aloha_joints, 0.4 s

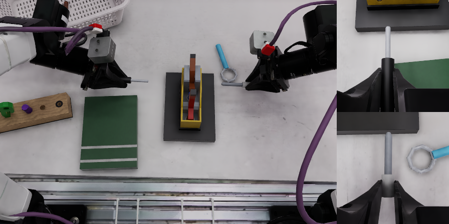R joints 3 101 60 -40 -55 -79, 314 -171 58, 4 81 -58, 100 -6 0, 15. L joints -7 102 64 -43 64 80, 306 128 89, -5 -90 -43, -100 6 1, 14. Camera -3 17 690, 36 1 -93, 1 -100 -1
[-0.117, 1.778, 1.110, -0.755, 1.124, 1.396, 0.17, 0.048, 1.769, 1.055, -0.703, -0.954, -1.374, 0.17]

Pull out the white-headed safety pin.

[-0.117, 1.778, 1.110, -0.755, 1.121, 1.396, 0.00, 0.004, 1.828, 1.048, -0.727, -0.970, -1.493, 0.00]
